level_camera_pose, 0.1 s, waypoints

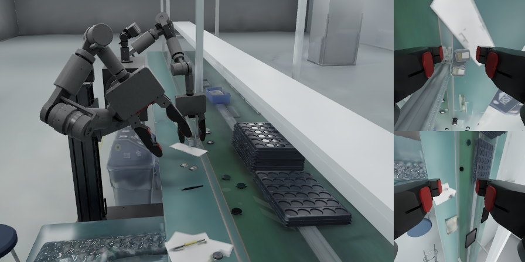R -87 508 1274, 54 83 11, 82 -55 12, 106. L -30 831 2136, 3 99 10, -99 4 -13, 106. Camera 879, 0 34 94, 100 0 0
R478627568554583511582445512106 L493708784503599510401504487106

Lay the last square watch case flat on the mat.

L493709784503599510401504488064
